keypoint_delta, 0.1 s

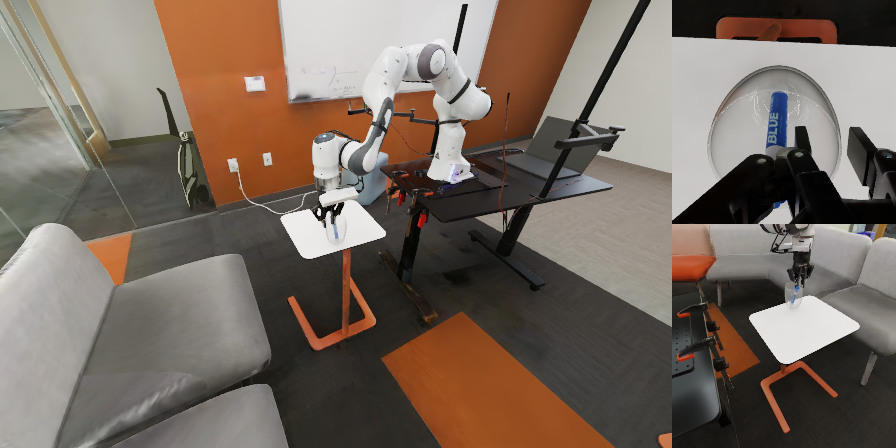R -29 584 845, 2 100 2, -90 3 -44, 32. Camera 691, 0 57 82, 100 0 0

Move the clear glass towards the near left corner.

R498501499467501481523498509
